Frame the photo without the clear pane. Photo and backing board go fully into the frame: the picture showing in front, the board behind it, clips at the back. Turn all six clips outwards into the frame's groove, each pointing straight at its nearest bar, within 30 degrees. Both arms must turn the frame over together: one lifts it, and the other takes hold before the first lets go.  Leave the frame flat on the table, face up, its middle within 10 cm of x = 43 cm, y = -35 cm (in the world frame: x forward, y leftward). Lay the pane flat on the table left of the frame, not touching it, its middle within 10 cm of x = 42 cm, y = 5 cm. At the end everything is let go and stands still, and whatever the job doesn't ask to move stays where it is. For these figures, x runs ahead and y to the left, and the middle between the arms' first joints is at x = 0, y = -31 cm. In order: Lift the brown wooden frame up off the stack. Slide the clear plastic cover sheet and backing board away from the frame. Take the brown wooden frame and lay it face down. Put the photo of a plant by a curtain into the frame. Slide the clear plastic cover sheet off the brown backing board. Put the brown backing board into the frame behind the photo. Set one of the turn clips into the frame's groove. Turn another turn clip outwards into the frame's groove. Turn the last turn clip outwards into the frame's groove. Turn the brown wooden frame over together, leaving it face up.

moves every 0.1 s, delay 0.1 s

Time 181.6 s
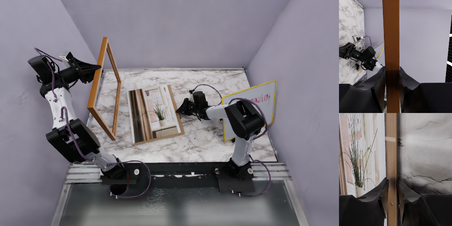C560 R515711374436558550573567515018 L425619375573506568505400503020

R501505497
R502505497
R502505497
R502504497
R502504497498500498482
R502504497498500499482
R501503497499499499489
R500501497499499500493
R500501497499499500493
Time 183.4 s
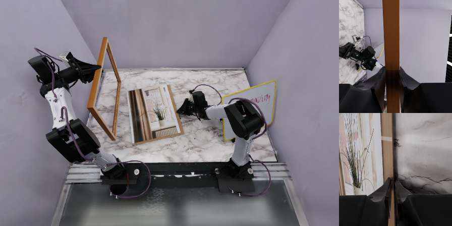C560 R516712374437560550574566514008 L425619375573506568505400503020

R500501498
R500501498
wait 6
R492496498
R483492497500501500493
R468492496500502500493
R458493496500504501493
R466493501501506502493
R465494507501509503493
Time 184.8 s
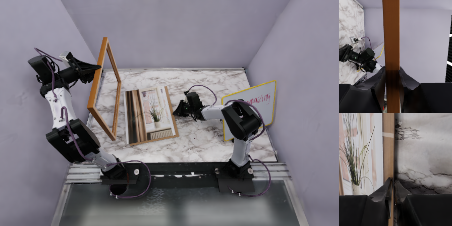C560 R505712368437563545575564516006 L425619375573506568505400503020

R464493511502511504494
R471493514502511504495
R466493512503511504495
R464494511502512504495
R471493514502512504495
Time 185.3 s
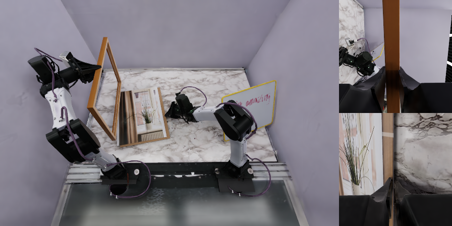C560 R494712367439563548576564513006 L425619375573506568505400503020

R465494512502512504495
R464494511502512504495
R471494513502511504495
R466494511502512505495
R464494510501512504495
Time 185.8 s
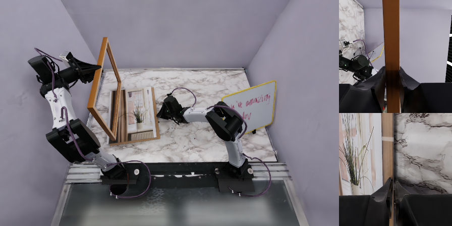C560 R481712366442563551577563511006 L425619375573506568505400503020

R470494512501511505495
R467494510501511505495
R471494509501511505495
R470494511501511505496
R477495510501510505496
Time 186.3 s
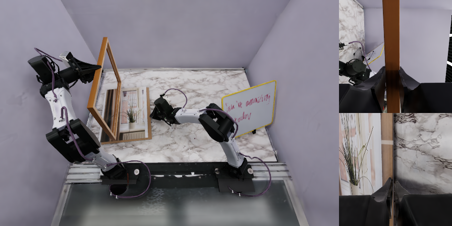C560 R469712366445563554578562507005 L425619375573506568505400503020

R481495510501509505496
R484495510501509505496
R483495511501509506496
R483495510501508506496
R484495510501508506496
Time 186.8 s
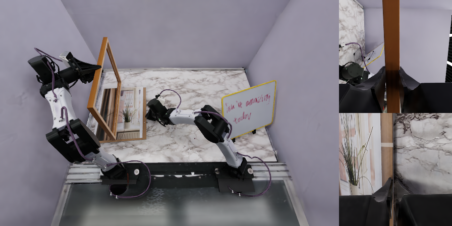C560 R464712365447564556579561505005 L425619375573506568505400503020

R485495510501508506496
R485495510501508506496
R485495509501507506496
R487495509501507506496
R490495510501506506496
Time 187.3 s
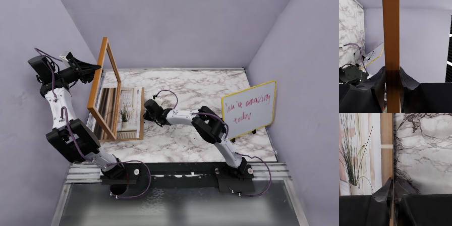C560 R460712365448564557579561503005 L425619375573506568505400503020

R493495510501506506496
R494495510501506506496
R494495510501506507496
R494495510501506507496
R494495510501505506496
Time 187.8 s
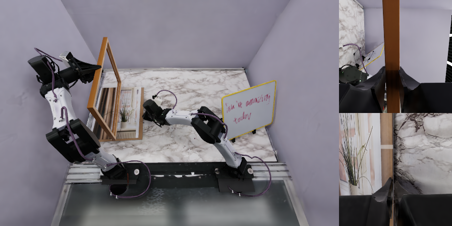C560 R459712365448563558579562502004 L425619375573506568505400503020

R495495509501505505496
R497495508501503504496
R499495506501502503497
R500496505
R500496505
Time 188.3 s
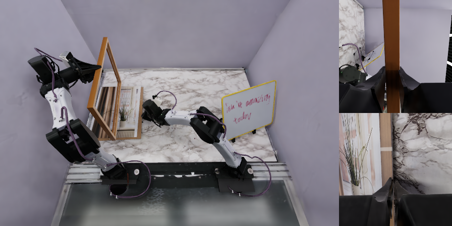C560 R458712366448562559577564500004 L425619375573506568505400503020

R500496504
R500496504
R500496502
R500496502
R499496501
R499496501
R499496500
R499496500
R499496501
R499497501
R499497501
R499497500
R499496501
R499497500
R501498500
R503500500
R504501499
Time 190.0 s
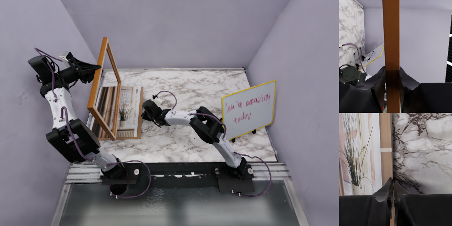C560 R458712367448561560576565500004 L425619375573506568505400503020

R507502498
R509504498
R511505497
R511505497498500497497
R511505496498500496497
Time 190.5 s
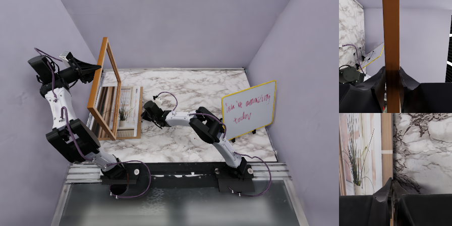C560 R457712367445557561573568502003 L425619375573506568505400503020

R511505496497500495514
R511505497497500495511
R511505496497500495510
R511505496497500495500
R511506496497500495500
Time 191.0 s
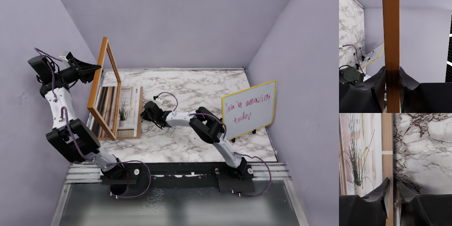C560 R458712367445557562573569502014 L425619375573506568505400503020

R510506497497500495500
R508505497497499495500
R505505498498499496500
R511504499499499497500 L514500497
R516503499 L529501493500500499490
